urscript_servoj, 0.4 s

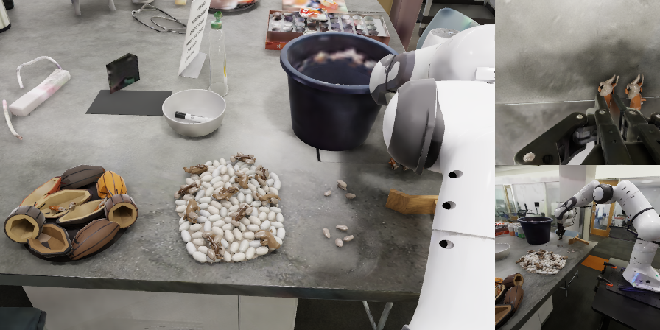R joints -14 47 -3 -78 4 128 -14, 724 -207 13, 5 -1 -100, 10 100 0, 12. Camera -124 199 717, 76 -1 -65, 0 -100 1
servoj([-0.2388, 0.8162, -0.0571, -1.3529, 0.0625, 2.2313, -0.2373])
rq_move(222)

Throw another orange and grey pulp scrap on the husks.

servoj([-0.2524, 0.6389, -0.0575, -1.4647, 0.0520, 2.1665, -0.2475])
rq_move(255)
